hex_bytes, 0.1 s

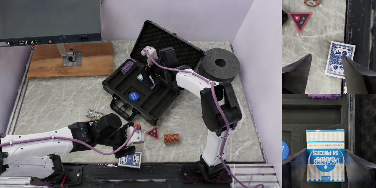R 56 863 616, -59 63 51, 64 -2 77, 64. L -13 852 275, 78 63 7, 7 3 -100, 57. Camera 958, 2 86 51, 100 -2 0

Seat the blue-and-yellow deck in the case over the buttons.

7FA7F680B8008008006CC80080080080080080058D
